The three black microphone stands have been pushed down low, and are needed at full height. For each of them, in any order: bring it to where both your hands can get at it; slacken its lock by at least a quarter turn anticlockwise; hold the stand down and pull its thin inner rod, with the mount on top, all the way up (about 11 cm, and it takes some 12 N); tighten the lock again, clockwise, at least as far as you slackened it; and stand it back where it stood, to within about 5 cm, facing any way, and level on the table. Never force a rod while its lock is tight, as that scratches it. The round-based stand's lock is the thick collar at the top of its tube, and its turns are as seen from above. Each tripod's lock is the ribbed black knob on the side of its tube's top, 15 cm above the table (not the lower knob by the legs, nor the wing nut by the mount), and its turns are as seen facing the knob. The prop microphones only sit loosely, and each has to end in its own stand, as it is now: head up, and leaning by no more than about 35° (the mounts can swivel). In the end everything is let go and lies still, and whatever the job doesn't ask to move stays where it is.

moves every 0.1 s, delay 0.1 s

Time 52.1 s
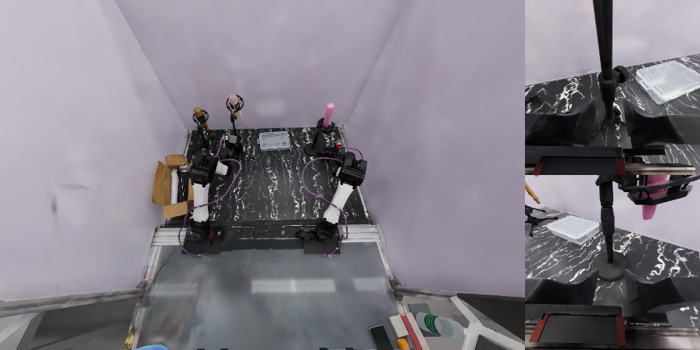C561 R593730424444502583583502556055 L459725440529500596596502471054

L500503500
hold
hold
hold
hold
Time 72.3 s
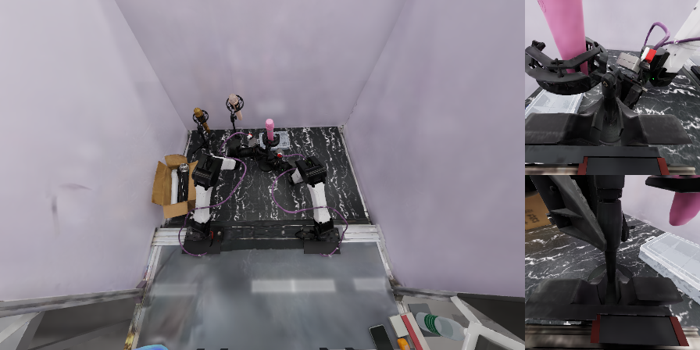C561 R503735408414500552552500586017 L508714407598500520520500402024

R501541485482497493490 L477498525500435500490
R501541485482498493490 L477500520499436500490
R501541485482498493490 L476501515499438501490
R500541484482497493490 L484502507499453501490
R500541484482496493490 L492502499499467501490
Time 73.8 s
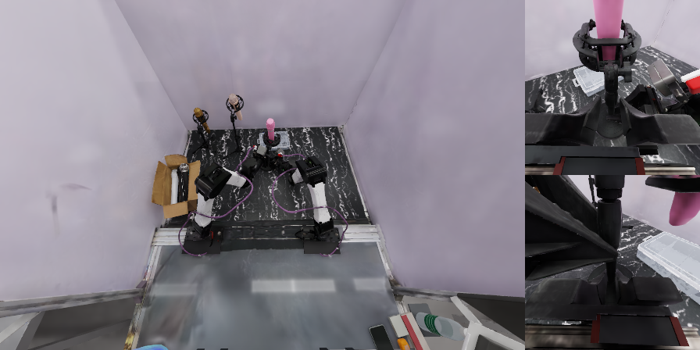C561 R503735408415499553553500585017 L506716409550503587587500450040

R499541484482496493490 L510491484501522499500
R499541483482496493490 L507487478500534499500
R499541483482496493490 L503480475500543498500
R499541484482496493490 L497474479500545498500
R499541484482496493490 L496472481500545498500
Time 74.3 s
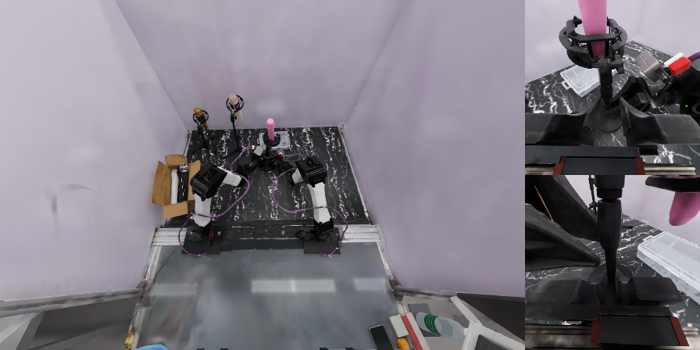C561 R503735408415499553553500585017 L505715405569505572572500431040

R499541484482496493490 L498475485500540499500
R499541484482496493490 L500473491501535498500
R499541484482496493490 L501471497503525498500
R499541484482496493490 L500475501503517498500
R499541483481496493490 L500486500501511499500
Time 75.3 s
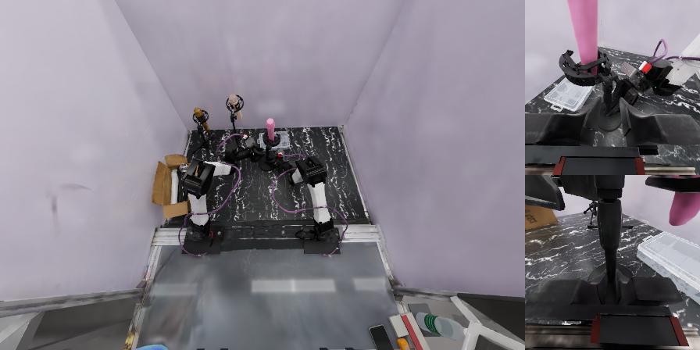C561 R503735408415499553553500585017 L502705405592502538538499408040

R499541484482496493490 L499495503
R499541484482496493490 L499498502
R499541483482496493490
R499541483482496493490 L501504499
R499541483482496493490 L501504500
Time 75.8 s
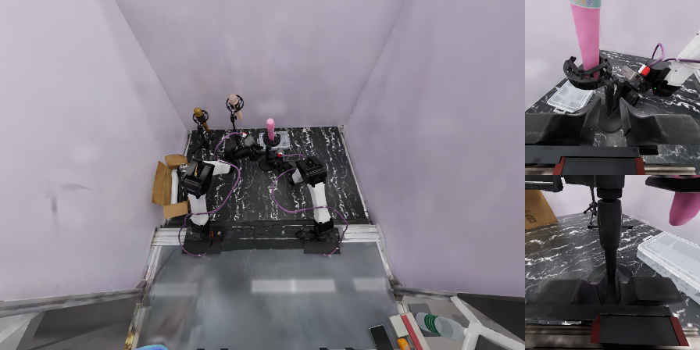C561 R503735408415499553553500585017 L502703405593500536536500407040

R499541484482496493490 L501504500
R499541484482496493490 L501504500
R499541484482496493490 L501502500
R499541483482496493490
R499541483482496493490
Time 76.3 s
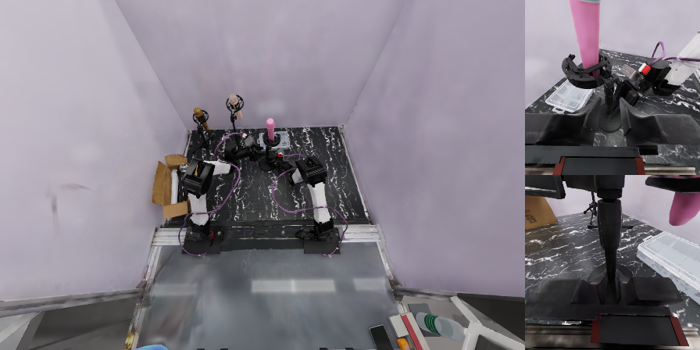C561 R503735408415499553553500585017 L502704405593501536536500407040

R499541484482496493490
R499541484482496493490 L503501503
R499541484482496493490 L507502505499500500500
R499541483482496493490 L511502507
R499541484482496493490 L514501508
R499541483482496493490 L516500505
R499541483482496493490 L517499503
R499541483481496493490 L512499502
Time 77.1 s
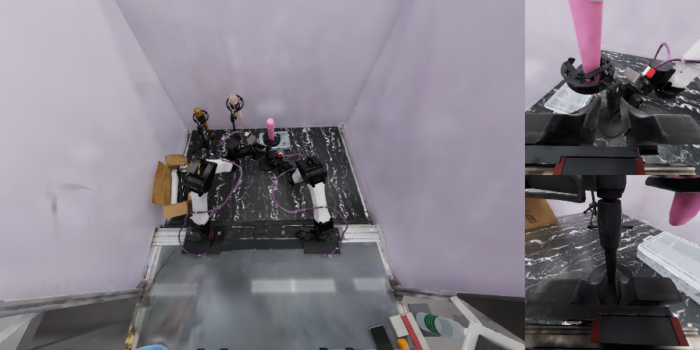C561 R503735408415499553553500585017 L506704408594501535535500406040

R499541484482496493490 L507500501
R499541484482496493490 L504500501
R499541483482496493490 L503499500
R499541483481496493490 L503499500
R499541483481496493490 L503499500
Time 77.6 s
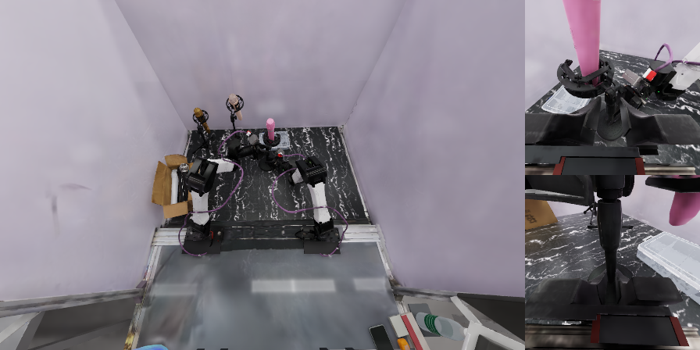C561 R503735408415499553553500585017 L507704408594501535535500406040

R499541484482496493490 L503499500
R499541483482496493490 L502499500
R499541484482496493490 L502498500
R499541484482496493490 L501498500
R499541483482496493490 L501498500
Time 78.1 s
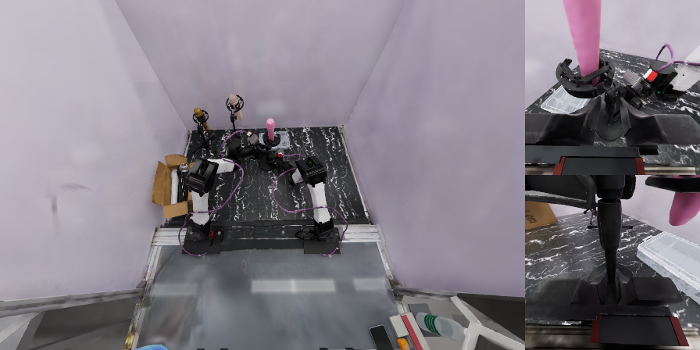C561 R503735408415499553553500585017 L508705408593502536536499407040

R499541483482496493490 L501498500
R499541483482496493490 L501498500
R499541484482496493490 L501498500
R499541484482496493490 L501498500
R499541484482496493490 L501498500
R499541484482496493490 L500498500
R499541483482496493490 L500497500
R499541483482496493490 L500497500
R499541483482496493490 L500497500
R499541484481496493490 L500497500
R499541484482496493490 L500498500
R499541484482496493490 L500498500
R499541483482496493490 L500498500
R499541483482496493490 L500498500
R500551480477497492490 L501498500502501500460
R502562477473497490490 L502498501502501500460
R504570474470497489490 L502499500501501500474
R506578471467497488490 L501499502501500500477
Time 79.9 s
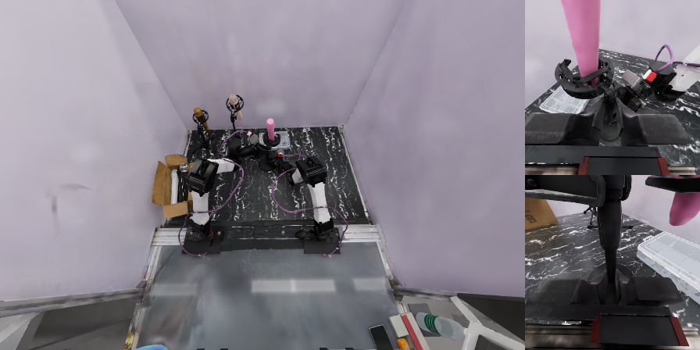C561 R504735408415499553553500585017 L508705408593502536536498407024

R507585467464497487490 L500481502506500498477
R508593463461497486490 L499464503510500496477
R509599460459498485490 L500448503514500494490
R510606457457498484490 L500432504517500492490
R510605457457498485490 L500433504517500492490
R511604457457497485490 L500433503517499492490
R511604457457497484490 L499433503518499492490
R510604457457497484490 L499433502518499492490
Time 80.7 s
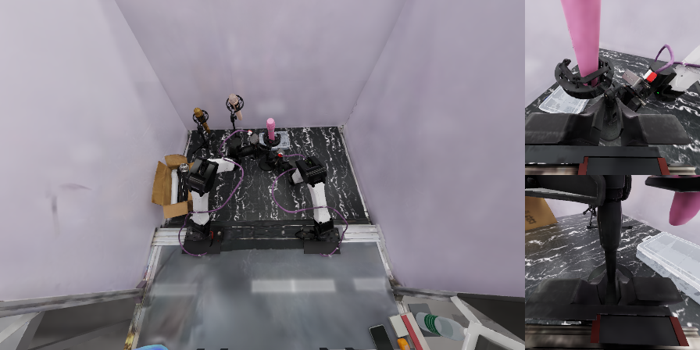C561 R504735409416499554554500584017 L508705409594503535535498406024

R509604457457497484490 L499433502518499492490
R510604457457497484490 L499434502518499492490
R510604457457497484490 L499434502518499491490
R510604456457497484490 L499436502518500491490
R510604457457497484490 L499440502518500491490
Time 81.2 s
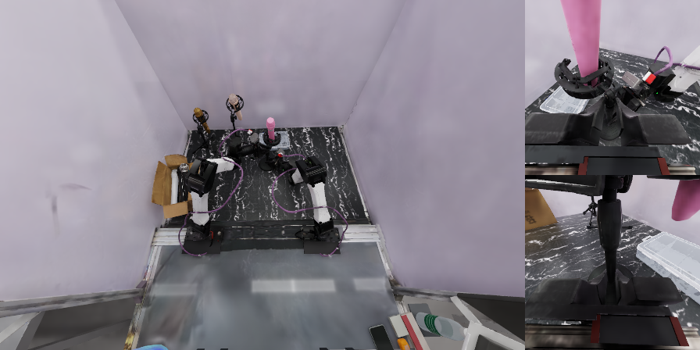C561 R504735409416499554554500584017 L508703409594503535535497406024

R510604457457497484490 L499447502517500492490
R510603457457497484490 L500459502516500493490
R510604457457497484490 L500471502514500495490
R510604457457497484490 L500482502512500496490
R510603457457497484490 L500489502510500497490
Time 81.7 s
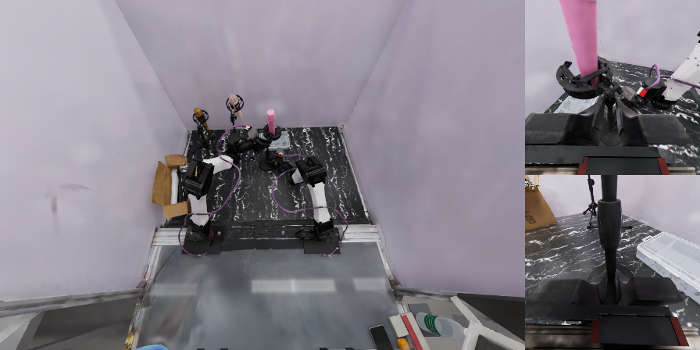C561 R504735409416499554554500584017 L508691409594496535535502406024

R510604457457497484490 L500491503509499498490
R510604457457497484490 L500492502508499498490
R510603457457497484490 L500492502508499498490
R510604457457497484490 L498485502506500500490
R510604457457497484490 L497479502503501502490
R510603457457497484490 L497469502503500501490
R510603457457496484490 L496460501504500500490
R510604456457496484490 L496453500504499499490
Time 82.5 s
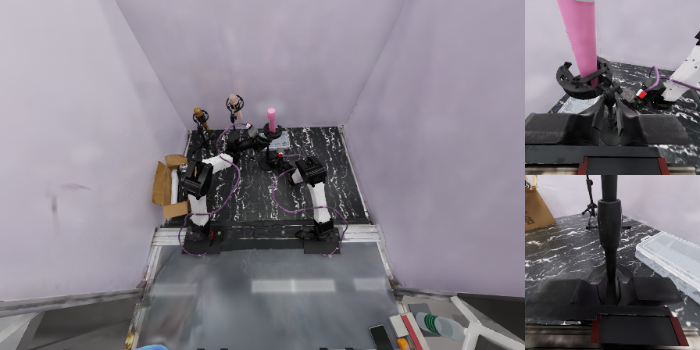C561 R504735409416499555555500584017 L509688409594497534534503406024

R510604456457496484490 L496451501504499499490
R509604455457496484490 L496451501505499499490
R509604456457496484490 L496452501505499498490
R509604456457496484490 L496459501506499498490
R509603456457496484490 L496465501507499497490
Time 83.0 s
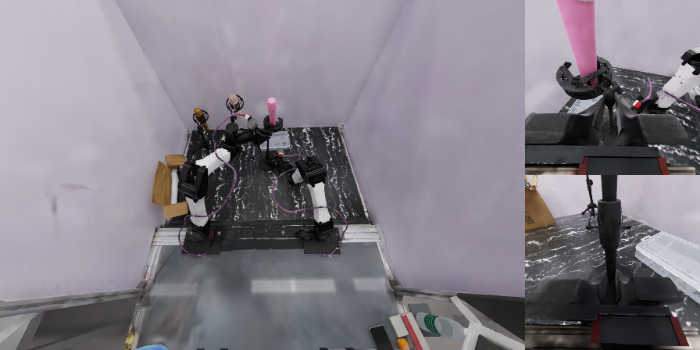C561 R504735409416499555555500584017 L509675409594497534534504406024

R509604456457496484490 L496473501507499497490
R510604456457496484490 L496478501507499497490
R510604456457496484490 L496478501507499497490
R510604456457496484490 L496478501507499497490
R509604456457496484490 L496478501507499497490
R509604456457496484490 L496478501507499497490
R509604456457496484490 L496478501507499497490
R509604456457496484490 L497479500507499497490
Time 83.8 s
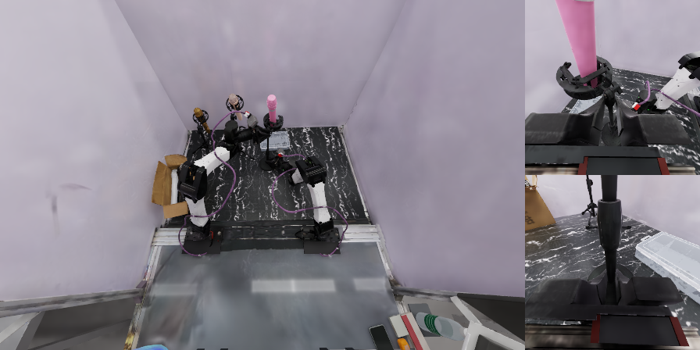C561 R504735409416499555555500584017 L509672409594497534534504406024

R510604456457496484490 L498479499507499497490
R510604456457496484490 L498479499507499497490
R510604456457496484490 L498479499507500496490
R509604456457496484490 L499479500507500496490
R509604455457496484490 L499479500507500496490
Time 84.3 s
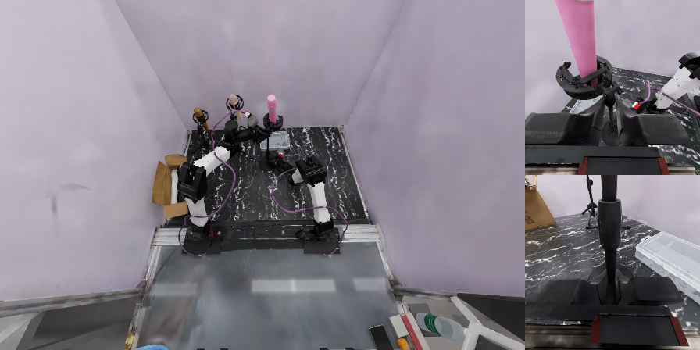C561 R504735409416499555555500584017 L509672409594498534534504406024

R509604456457496484490 L499480500507500496490
R509604456457496484490 L499480500507500496490
R509603456457496484490 L499480500507500496490
R510604456457496484490 L499480500507500495490
R510604456457496484490 L500480500508500495490
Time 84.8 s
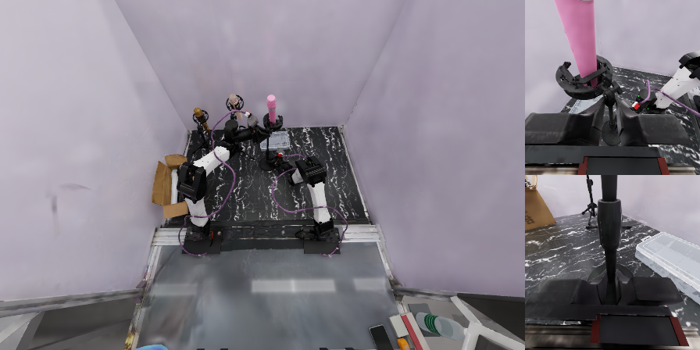C561 R504735409416499555555500584017 L508672409594499534534504406024

R510604456457496484490 L500480500508500495490
R509604456457496484490 L500480500508500495490
R512615449452496483490 L502476497507502495490
R514627443447496481490 L504471494506504495490
R515627443447497481490 L506463493507504495490
R514626443447496481490 L508455492509505494490
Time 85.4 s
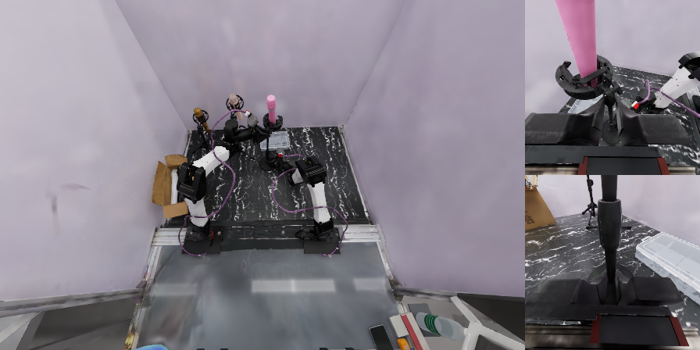C561 R504735409416498555555499584017 L508672409594501534534502406024

R514623444448496481490 L508456492511505493490
R514623444448497481490 L508456492512505492490
R514623444448497481490 L507456493514505491490
R514624444448497481490 L507456494515504490490
R515624444448497481490 L507456494515504490490
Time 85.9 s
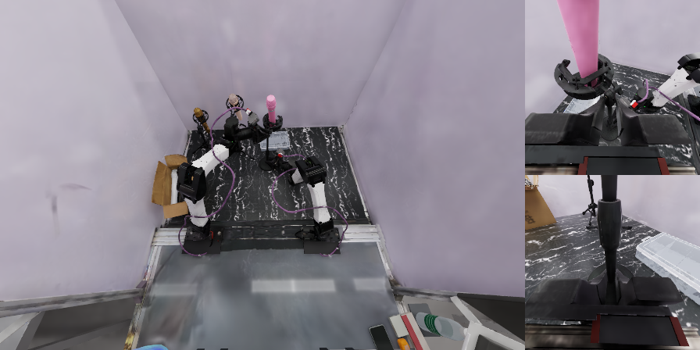C561 R504734409416498554554499584017 L508672409594505534534499406024

R515624444448497481490 L508456493515505490490
R515623444448497481490 L506456494515504490490
R515623444448497481490 L506456495515504490490
R515624444448497481490 L506457495516504490490
R515624444448497481490 L506457496516504490490
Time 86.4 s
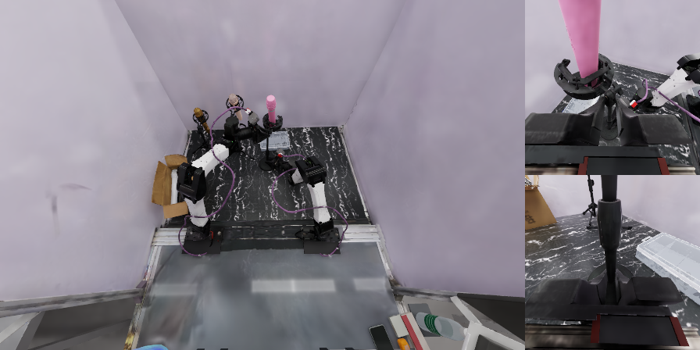C561 R504734409416498554554499584017 L508672409594506534534497406024

R515625444447497481490 L505457496517504490490
R515624444447497481490 L505457497518504490490
R515624444447497481490 L505457497518503490490
R515624444447497481490 L505457497519503490490
R515625444447497481490 L505458497519503489490
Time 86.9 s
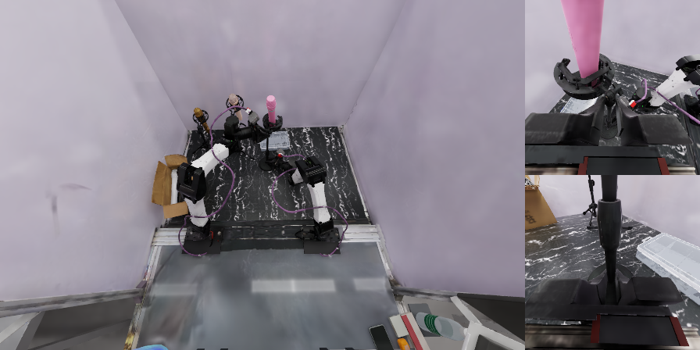C561 R504734409416498554554499584017 L508672408594507534534496406024

R515626444447497481490 L505458497519503490490
R515625444447497481490 L503498495507503496490
R515625444447497481490 L500539493495503503490
R512611451453497483490 L497573492485501508490
R508599458458496485490 L495608491475500513490
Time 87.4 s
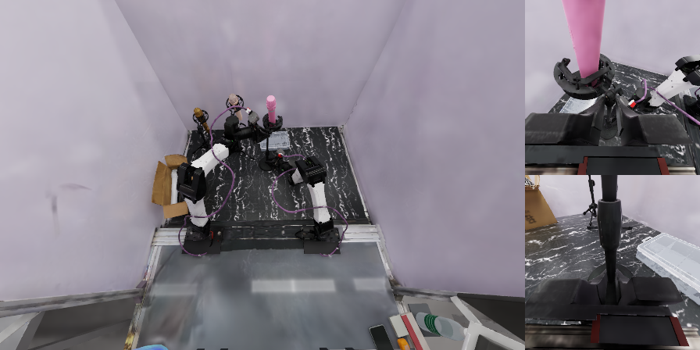C561 R503734409416498554554499584017 L508672408594507534534495406024

R506589463462496486490 L494640490466498517507
R505579469466496488490 L493672489458496522500
R503569473470496489490 L492669488459497521514
R502559477474496491490 L491666487462498520512
R500550480476496492490 L483666484464499520510
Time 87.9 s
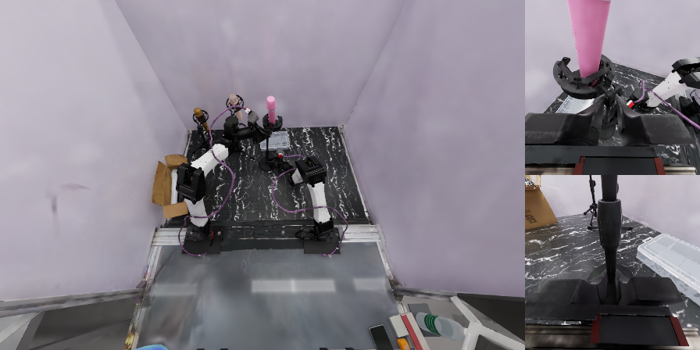C561 R503734408415498553553499585017 L508671407594506533533491406032

R499541484480496492490 L473668483465498521500
R498541483480496492490 L461667480466498521500
R499542484479496492490 L451666480466497521500
R500543485477497493490 L456659491478495521504
R501544485477498493490 L467652502489494520500
